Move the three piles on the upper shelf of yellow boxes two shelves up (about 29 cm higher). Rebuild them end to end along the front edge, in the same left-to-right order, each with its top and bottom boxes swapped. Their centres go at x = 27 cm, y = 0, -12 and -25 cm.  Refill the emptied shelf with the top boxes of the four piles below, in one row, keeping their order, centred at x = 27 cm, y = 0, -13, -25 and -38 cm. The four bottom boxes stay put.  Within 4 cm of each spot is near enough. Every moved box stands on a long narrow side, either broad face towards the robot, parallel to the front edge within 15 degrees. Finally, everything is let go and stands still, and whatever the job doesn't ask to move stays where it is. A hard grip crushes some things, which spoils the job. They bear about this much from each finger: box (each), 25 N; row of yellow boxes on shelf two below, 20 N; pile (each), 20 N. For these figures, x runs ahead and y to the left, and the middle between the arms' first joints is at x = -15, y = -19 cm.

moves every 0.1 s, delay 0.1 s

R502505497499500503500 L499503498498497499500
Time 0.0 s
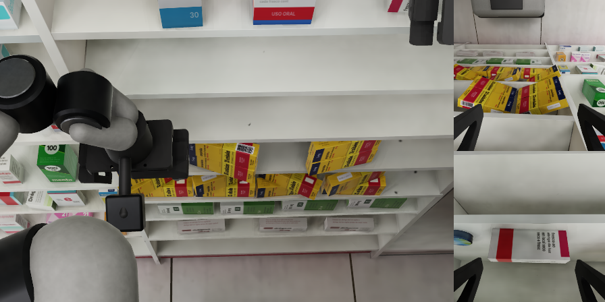C567 R559620339498581559400499498089e625602258 L473684317504600496400504497089e414624258

R502510493498499507500 L497507496495494497500
R504512491497499509500 L498509495493492496500
R503513490497498508500 L495508495494492497500e497481502
R502514492496498508500 L497507495494493497500e496477503
R502515494496498509500 L492506498495493498500
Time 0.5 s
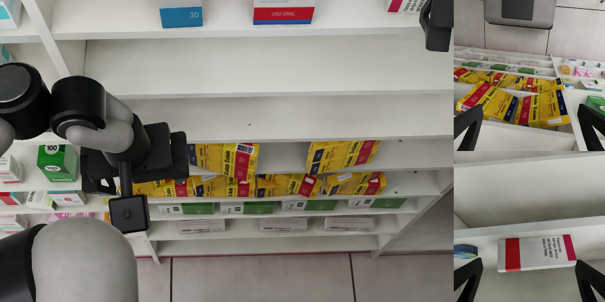C567 R562623337490581558401488500089e626609253 L474687314512599488401511487089e413623257

R503516495496498510500 L491506501495491498500
R504514496497499509500 L495507497494492498500
R504514495496499510500 L496507495494493497500
R505514496496499510500 L497508494494493497500e499493500
R506514497497499511500 L496509494493492496500
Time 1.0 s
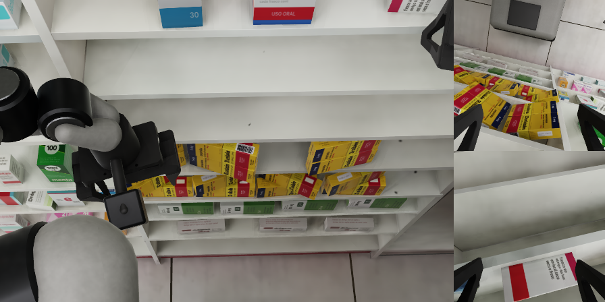C567 R563630334476582552404473498089e626618248 L472690314518597482404513474089e412619258

R505513497497499510500 L495507496494492497500
R505513496497499510500e498508489 L495505499495492497500
R505513496497499510500 L496506496494492497500
R505516495496499510500 L495508495493491497500
R504515495495498509500 L496508495494492497500
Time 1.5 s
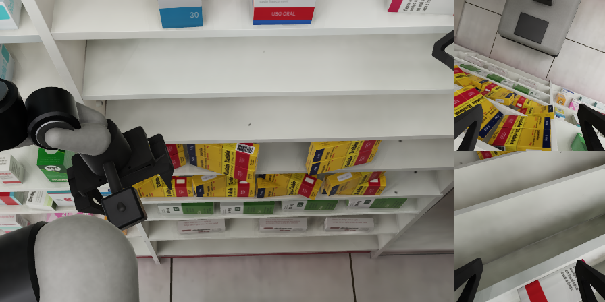C567 R566636333462579548410457500089e625623242 L471693312526593475409515460089e412618257

R506512497496499510500 L496508494494493497500
R505512497497499510500 L497508494493492496500
R505514496497499510500 L496509495493491496500
R505512496497499510500e496516496 L496508495494492497500
R505512496497499510500e496517497 L497507494494493497496
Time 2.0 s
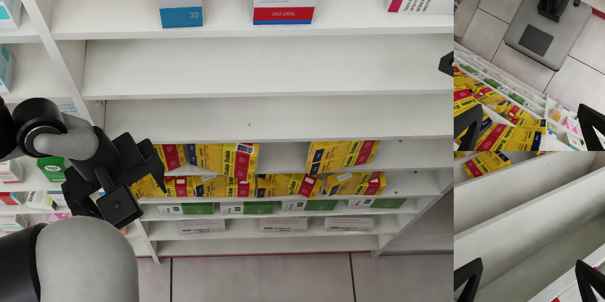C567 R569643331448575541418442502089e624628239 L469697311536589470416516448089e412619256

R505509497498499509500 L497508495494492497496
R505507497498499510500 L496509495493491497500
R506511497497499509500 L497508494494492497500
R506510497498499509500 L496507495494492497500
R505511496497499510500e496513499 L496507495494492496500
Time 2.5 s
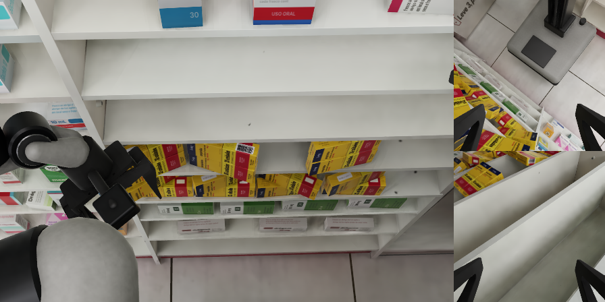C567 R572648330436568537429430504089e623633238 L468700309544583467424515436085e412621255

R506512496497500511500e495514499 L495509495493491496500
R506509498498500509500 L497508495494492497500
R505507499498499509500 L498507495494493497500
R504511497497499509500 L498507496494492496500
R505513497497500509500 L497508496494492496500
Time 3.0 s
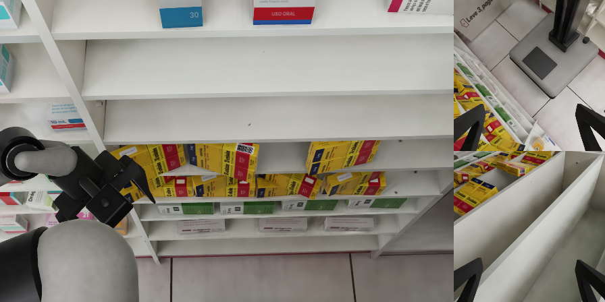C567 R574655328426558533441420509089e621638237 L466704307553577465434512426085e413622254

R505511497497500509500 L499508495494492496500
R503512498496501508495 L500506496494493496500
R502512499496501507495 L499506498495493496500
R501513499495501507500 L499506498495493497500
R502513499495502506500 L499506496495494497500
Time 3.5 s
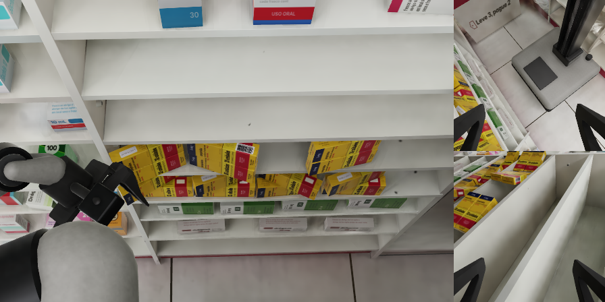C567 R576662327419550530453414517084e620640237 L465707306562571466444509417085e413624254

R501511499496502506500 L499506497495494497500
R501512498496502506500 L498505499495494496500
R502514499495502506500 L498504499495494496500
R501513500495502506500 L497504499496494496500
R501513499495502505500 L498504499496495496500
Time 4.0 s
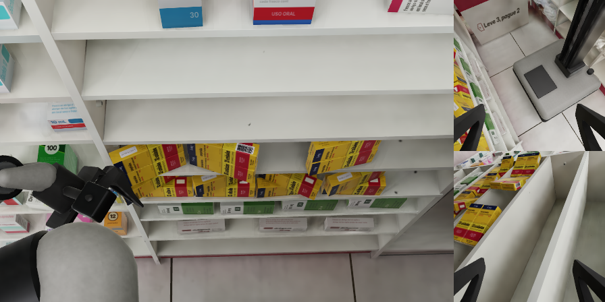C567 R576669326415545529462411526084e620642237 L464709306569565468454505411085e414627253

R502512500495502505500 L497504500495495496500
R502507500497501504500 L499502500497497497500
R501508500497501504500 L499502500498497497500
R501509500497502505500 L498502501497496496500
R501514499495502506500 L496504501495494496500
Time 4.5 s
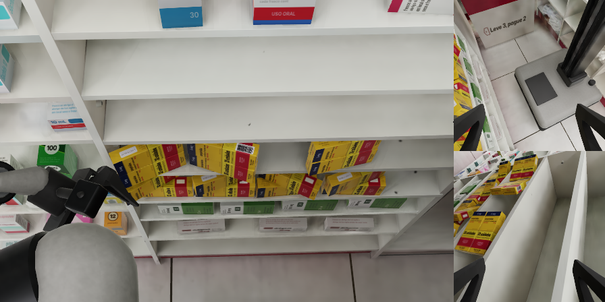C567 R577675326413540528470411534084e620643238 L462711306574560470461502408085e414629253

R502514499495502506500 L497503502496494496500
R501513499495502505500 L498503502496494496500
R501504501498501503500 L498502501497497497500
R501506500498501504500 L498502501497497497495
R502510500497502505500 L498502503497495496495
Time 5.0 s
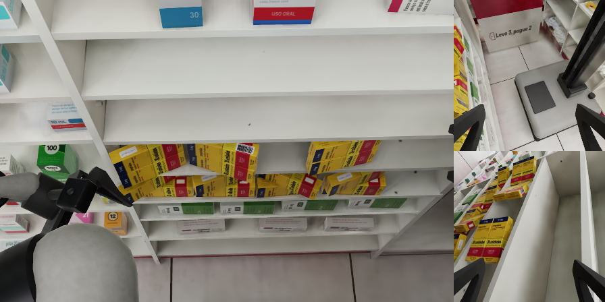C567 R577681326411536528478412542084e619644239 L461712307580553472469498405084e416633253

R501514499495503506500 L496502503497494496500
R501513499495502506500e502498507 L496503502496494496500
R502512500495502506500e503497509 L496503503496495496500
R503506501498501503500 L498502502498497497500
R502505501498501503500 L498501502498496497500e502500505
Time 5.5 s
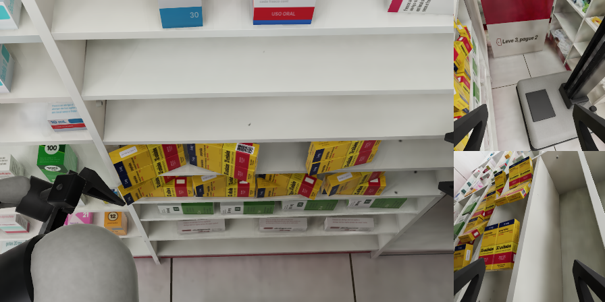C567 R577688325409530529488415551084e619645241 L459713308585547477477494403080e417636252

R501508500496502505500 L497502503496494496500e502501505
R501513499494503506500 L495503504496494496500
R502511500495503507500 L496501506497494496500
R501510500496502506500 L497501505497495497500
R501507503495503507500 L495503505495493496500
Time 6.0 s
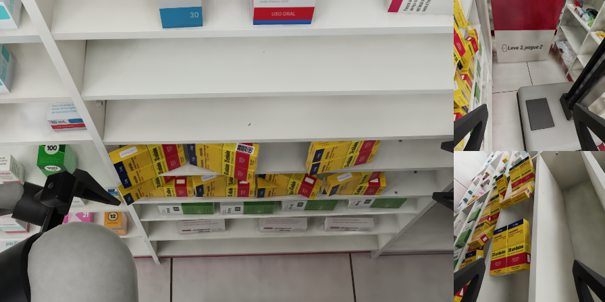C567 R577695324408526529495419559084e618646244 L457715309590540482485490402080e418638253

R501508503493504508500 L494504505494491494500
R501511502492505508500 L493505504493490493500
R501511503490506509500 L493507504492489493500
R499510503489507510500e501494514 L492507506492488492500
R501507503492505506500 L494505505494491494500e506507505
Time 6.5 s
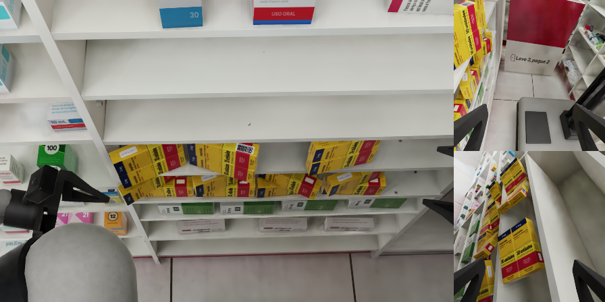C567 R576701324407517533512430570084e617647249 L453717312595529494500480402080e421642253

R503506505492505506500 L495505504494491494500e506507505
R505509507489507507500 L493504507493490493500
R501509503491505506500 L493503507495491494500
R500509504491505506495 L494505505494491494500
R501512503489506508495 L493506506492489492500
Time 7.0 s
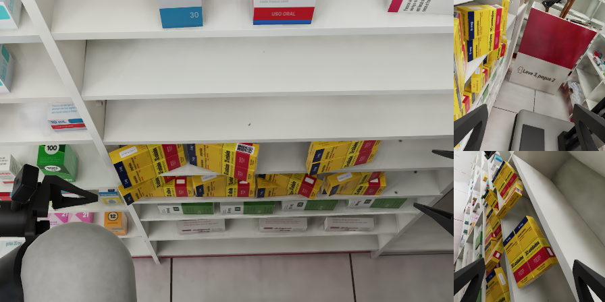C567 R575705325408512538526445579083e616646254 L449719314598519507513469406080e424647254

R501509504491505506500e495506501 L494505504494491494500
R501508505492505506500e496506498 L495504503494491493495
R501510503490506507500 L494503505493490492495
R497511500491504507500 L494503504494491493500
R501511500491505506500 L496503502495492494500
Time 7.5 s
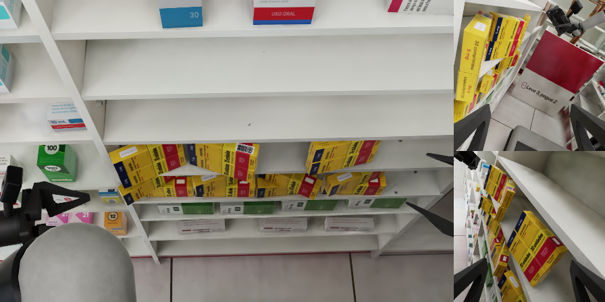C567 R574710327411508544538463585079e614648255 L446722317597508522523456413075e427650254

R502511502491505506500 L495502504495492494500
R500510501491504506500 L495502504495492494500
R500508500493503504500 L496501502497494495500
R501507500494503504500 L497501501497494495500
R501507501494504504500e499504494 L496500502497494495500
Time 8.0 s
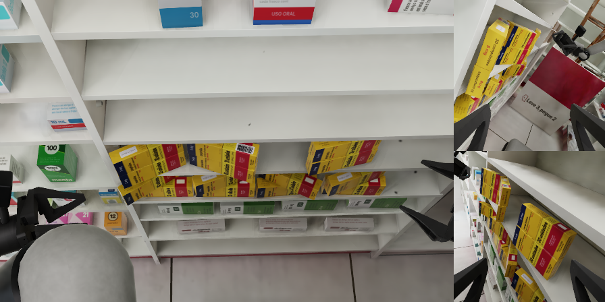C567 R574715327413507549546479586079e612650255 L444722318594501533528448420075e428652254

R500507500494504504500 L496501503496494496500
R500507498494503504500 L496501503497494496500
R499505500495502504500 L496501503497495497500
R499503501496502503500 L498501502498496497500
R498503501497502502500 L498501502498496498500e501504494
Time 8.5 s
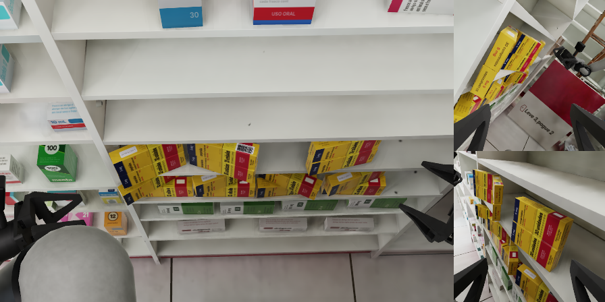C567 R575718328415507553552489585079e611651254 L442722319592496540530442425075e428653252

R498502502498501502500 L498501502498496498500
R499501504498501502500 L499503500498497498500
R499502504498502502500 L498502501498497498500
R500502504498502502500 L498501502498497498500
R499502504497502502500 L497501502498497498500
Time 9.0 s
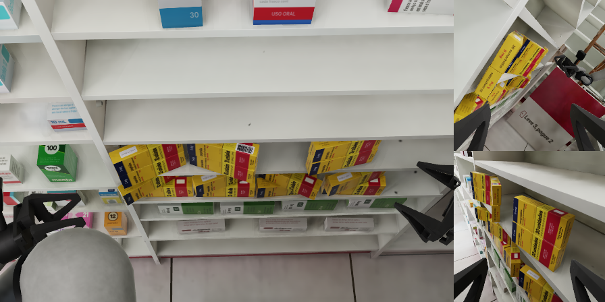C567 R574719329416507554554494584079e611652253 L442723320589494545532438428075e429654251

R498502504497501501500 L497501502498496498500
R499503503498501501500 L497501502498496497500
R499500506499501502500 L497502501497496498500
R500500505 L498500502498497498500
R501500503 L498501500
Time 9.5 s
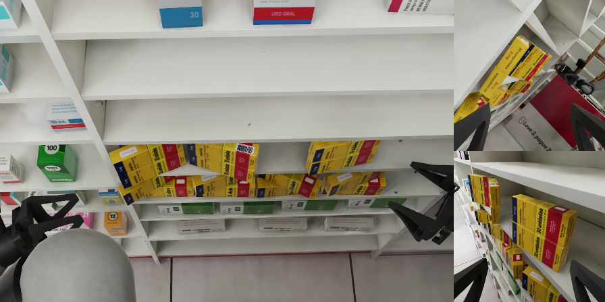C567 R571721330416506554554499584079e610653254 L441723320586492550533435432075e429655250

R502499502 L498500500e501502496
R503499502 L498500500
R504500502
R503500502
R503500501
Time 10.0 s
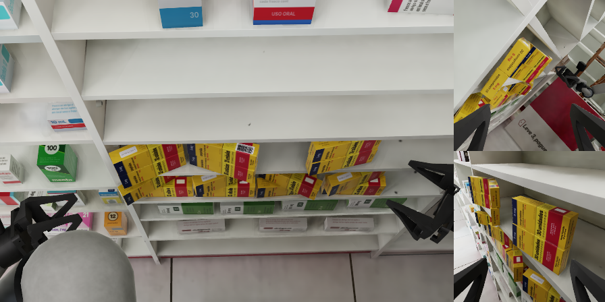C567 R571720330416506554554500584079e609653254 L440723320585491551533434433075e429655249

hold
hold
hold
hold
hold
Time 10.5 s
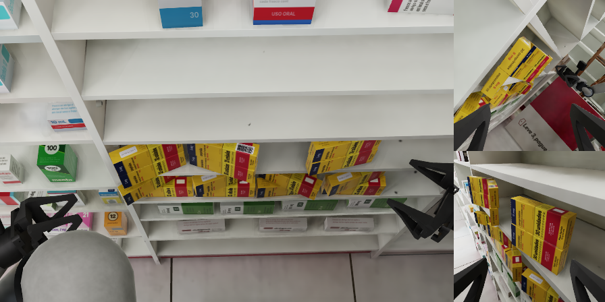C567 R571720331416506554555500584079e609653254 L440723320585491551534434433075e429655249

R498500506 L499500501499498499500
R495500511 L497500502498496497500
R493499515 L496500502497495496500
R492499515 L495501502497495496500
R492500514 L496500502497495496500
R492499514 L495499504498494496500
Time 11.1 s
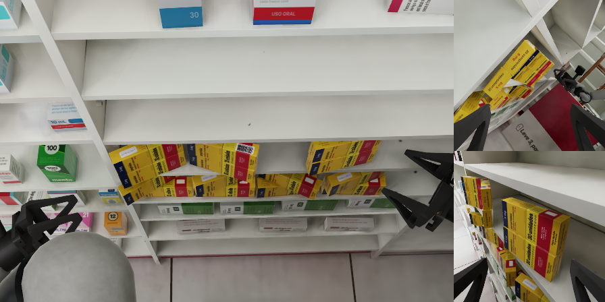C567 R570721336417506555555500584079e608654256 L440724321582489556534429438075e430656248

R494499509 L497500502498496498500
R495499509 L496500502498496498500
R494501511 L496499503498496497500
R492500514 L495500502497495496500
R491498515 L495500502497494496500e501503492
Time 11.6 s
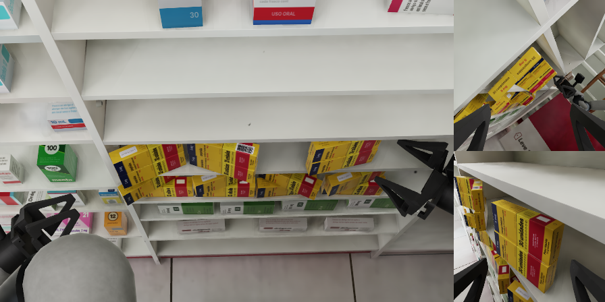C567 R567721341417506555555500583079e605656259 L438724322577488562534426443075e430656246

R492499514 L495500502497494496500e501503491
R492500512 L495501501497495496500
R489500510 L496501502496494495500
R487499509 L495501503496492494500
R486499509 L494501503495492494500
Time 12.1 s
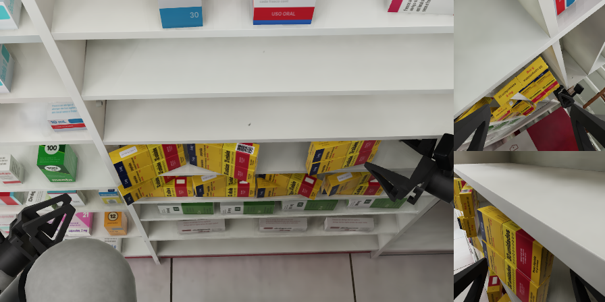C567 R563721347417506555555500584079e602657263 L436724323570486570533420450075e430657243

R489499508 L494502501496493495500
R488500507e496504500 L493500503496493495500
R486501507e495504500 L493500504495492494500
R485499509 L493501504495492494500
R486498506 L493501502497494495500
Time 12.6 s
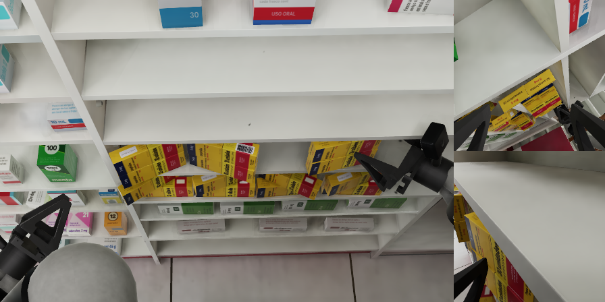C567 R559721351417507555555499583079e600659264 L434725325559485579531413461075e430657240

R491499502500500501495 L492501503495491493500
R496499501500500500495 L490501506493487490500e501502484
R497498500500500500491 L491502504491486489495
R496498500500499500491 L490504503491486489495
R497498500501499500491 L493505502491487489500
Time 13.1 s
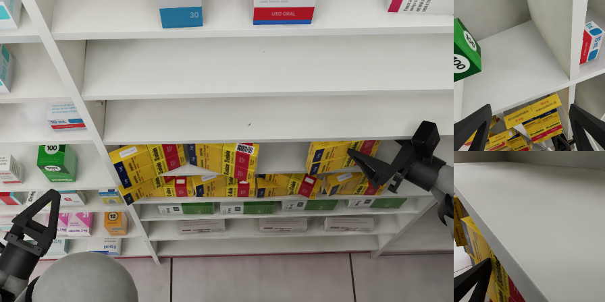C567 R557722352417507556556501583069e599659265 L430726327540486590523406475071e430657235

R497498500501499500491 L490504503491486489500
R500498498501499500491 L489502505491486489500
R504499496500500500491 L490503504491486489500
R505499495500500500491 L491504503491486489500
R506499494500500500491 L490504503492486489500e513509482
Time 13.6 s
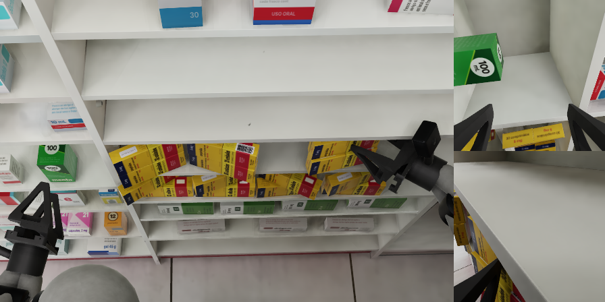C567 R557721352417507556556500583051e600659264 L426728329516495599507400494070e432658228

R505500492500500501491 L493503501495492494500e516511485
R504500490500500501492 L499502499499496496500
R503500489500499501491 L505504497
R503499489501499500492 L502502499
R501499488501500500491 Le511508496
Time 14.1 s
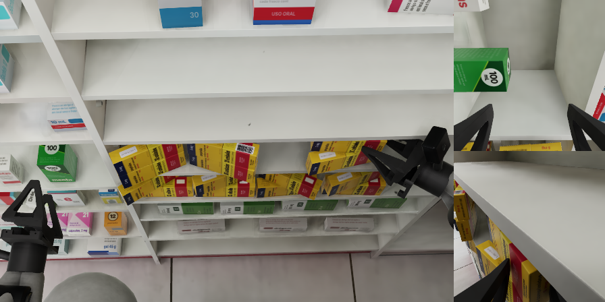C567 R561721349417508556556500583034e602658262 L422728330505500600501400500070e436660224

R499499488500500500492 Le513509495
R497500487500500501491
R497500486501500501495 L501502499
R497500490500500501491
R498500495500500500491 Le507505497
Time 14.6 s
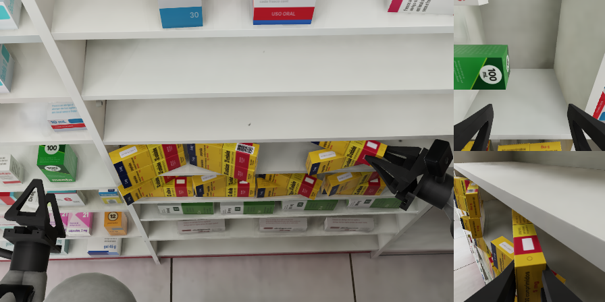C567 R560721343417507555555500583019e604657260 L423728330505499600500400499070e438662223

R500499499500500500492 Le507504497
R500499500501500500493
R499499500501500500495
R499499500500500500495
R501495495502500503505
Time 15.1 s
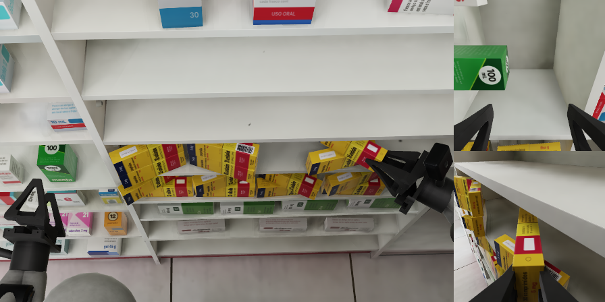C567 R560721343417507555556500583016e605657259 L423728330505499600500400499070e440663223

R503491492505500507500
R505495486503500506500
R506500486
R507502485 Le508505498
R507500485e504500487 Le509506497
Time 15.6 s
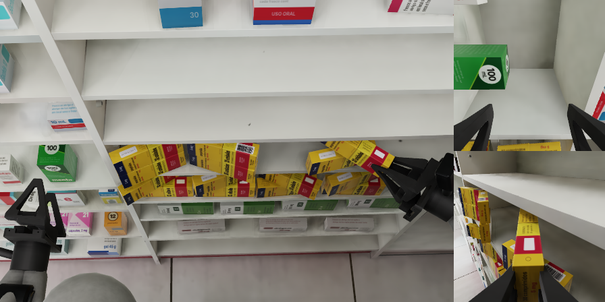C567 R562719338417500556556501583016e605658256 L424728330506499600500400499070e440664222

R504498489501500501500e502501489
R505500487
R505499486
R506498484
R505498484
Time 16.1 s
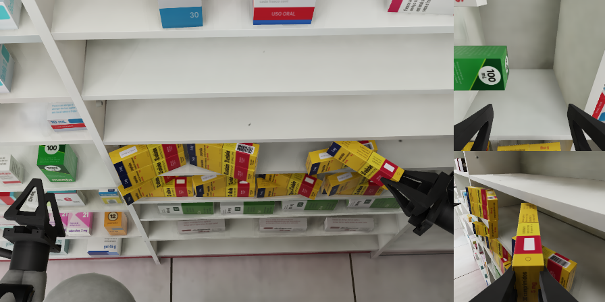C567 R565718332417500555555500583016e607656252 L423728330505499600500400499070e442665222

R507499485 Le507505498
R506498486 Le508505498
R502493490500499500500
R498488494
R498485496
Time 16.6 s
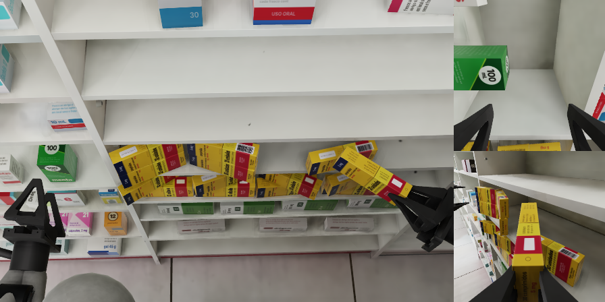C567 R567716326416500555555501584016e611653249 L423728330505499600500400499070e444666222

R499486495
R498486494500499499500
R498489494
R497489497
R496488499499499499500
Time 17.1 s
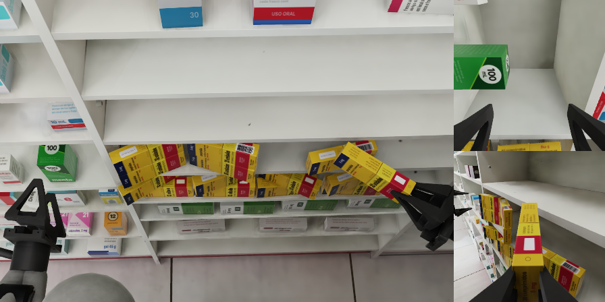C567 R566709325416500554554500584016e616646249 L424728330505499600500400499070e444666222

R494486499
R496486499e508487498
R496486501e507488498
R496486501
R495490498499499499500
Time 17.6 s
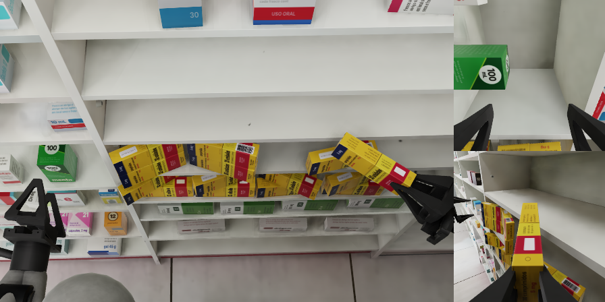C567 R563701325416499554554499584016e620640249 L423728330505499600500400499070e444666222

R496492498 Le505503499
R497490499499499499500 Le505503499
R496489500
R495486501
R495486501500499499500
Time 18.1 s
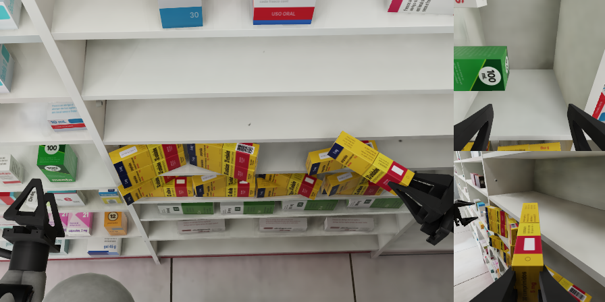C567 R561696324415501553553500585016e623634250 L423728330505499600500400499070e445667222

R495486500
R496486500499499498500
R496486501
R497489501
R496490501500499499500
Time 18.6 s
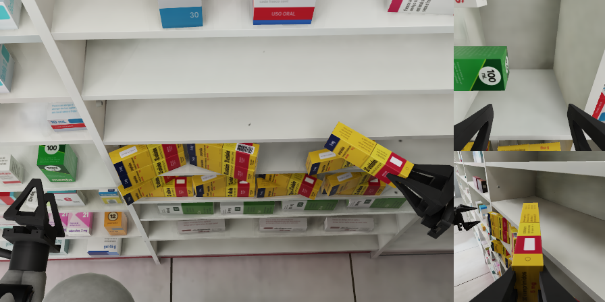C567 R559689324414502552552500586016e625626252 L423728330505499600500400499070e445667222

R495489500
R495486501
R496486501500499499500
R495486500
R495486501499499499500
